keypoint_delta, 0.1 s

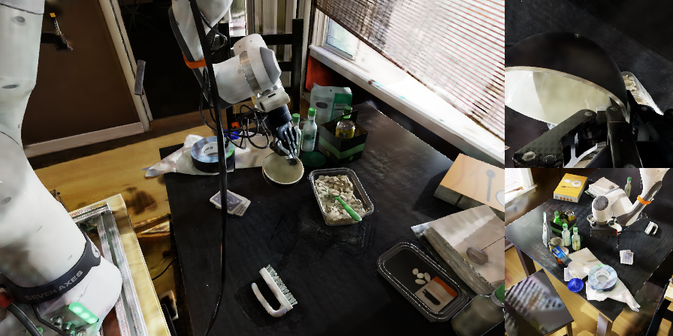R 106 514 626, 37 87 -32, 53 8 85, 9. Camera 631, -2 65 76, 100 2 0

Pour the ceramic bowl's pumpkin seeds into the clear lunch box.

R486557518532465471522469457
